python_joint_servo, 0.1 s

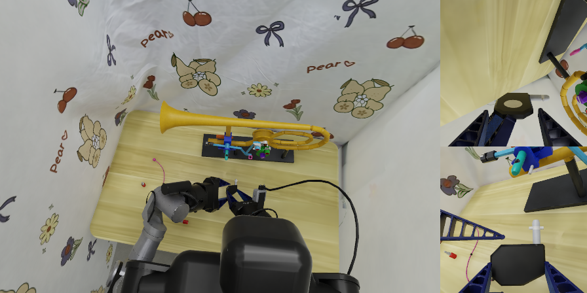R joints 8 -17 34 -123 -12 31 -63, 353 15 150, 76 55 -34, 33 -78 -54, 50. L joints -7 21 -11 -125 48 75 -21, 352 37 159, 40 -61 -68, 89 6 46, 49. Camera 20 56 1292, 41 2 -91, 7 -100 1
right.servo_j([0.145, -0.301, 0.585, -2.144, -0.206, 0.534, -1.093])
right.gripper.move(0.050)
left.servo_j([-0.128, 0.370, -0.188, -2.177, 0.838, 1.300, -0.365])
left.gripper.move(0.049)

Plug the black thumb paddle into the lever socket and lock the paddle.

right.gripper.move(0.009)
left.servo_j([-0.133, 0.362, -0.198, -2.158, 0.830, 1.289, -0.356])
left.gripper.move(0.050)
